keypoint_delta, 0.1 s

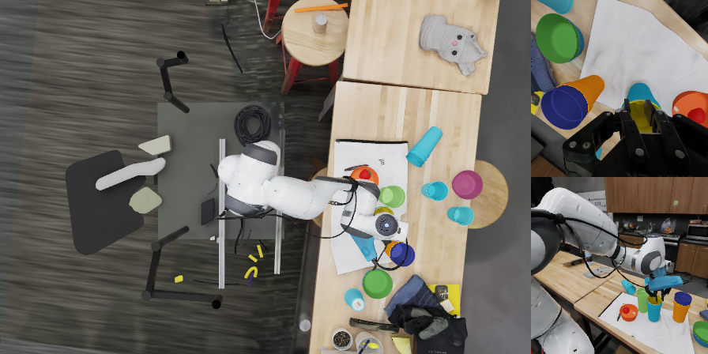R 371 1816 -189, 10 99 -13, -52 16 84, 28. Camera 2015, -2 100 0, 100 2 0

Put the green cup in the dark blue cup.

R520487574492503501489500511
